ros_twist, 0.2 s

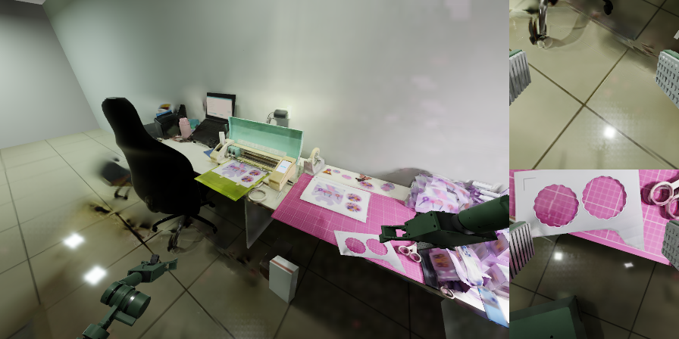R 433 -419 143, 46 -12 -88, -25 -97 0, 85. L 605 435 -214, 72 2 -69, 0 -100 -3, 85. Base. Head 0 32. Camera 105 2 594, 86 0 -51, 0 -100 -1

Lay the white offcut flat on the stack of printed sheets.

right_twist: {linear: {x: 0.000, y: 0.000, z: 0.000}, angular: {x: 0.00, y: 0.00, z: 0.00}}
right_gripper: {position: 0.085}
left_twist: {linear: {x: 0.000, y: 0.000, z: 0.000}, angular: {x: 0.00, y: 0.00, z: 0.00}}
left_gripper: {position: 0.085}
cmd_vel: {linear: {x: 0.024, y: -0.012}, angular: {z: 0.10}}
head: {pan: 0.00, tilt: 0.00}
